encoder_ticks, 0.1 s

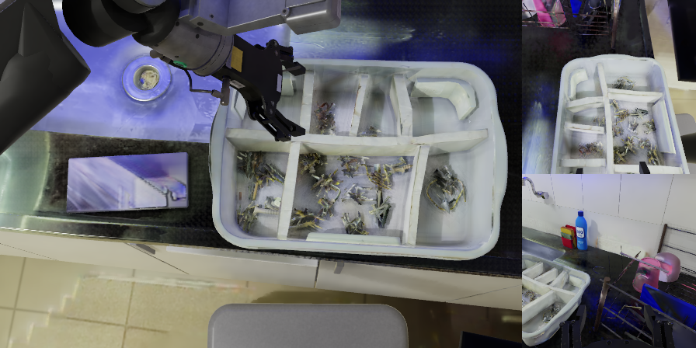R joints -50 29 92 -125 54 42 66, 255 -422 251, 90 37 -25, 39 -92 2, 70. L joints -113 39 100 -92 -63 43 -63, 414 11 190, -6 -56 -83, -100 4 4, 70. Camera 150 -4 867, 25 7 -97, 2 -100 -7
1481,2379,3098,622,2661,2529,2795,70,763,2493,3186,1005,1336,2534,1333,70

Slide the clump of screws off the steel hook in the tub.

1481,2379,3098,622,2661,2529,2795,70,692,2354,3250,995,1346,2558,1336,70
